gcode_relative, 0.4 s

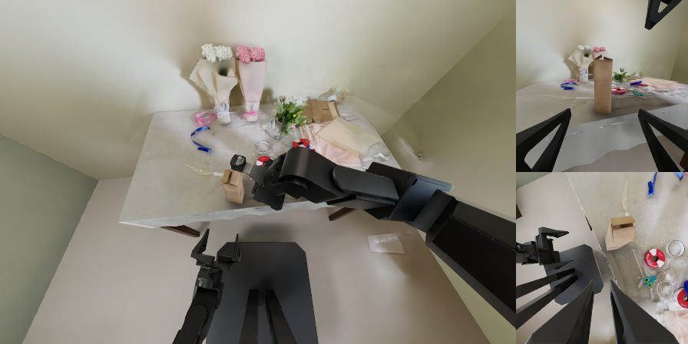R 369 25 264, 14 41 -90, 95 -32 0, 23. L 279 145 104, 98 -16 14, -16 -99 -1, 99. Base. Camera 218 25 630, 50 0 -86, 0 -100 0

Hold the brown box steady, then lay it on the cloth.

T1 G91 G1 X0.0 Y0.0 Z0.0 A0.0 B0.0 C0.0 S24.2
M100 (base) 19.7 2.4 -0.3
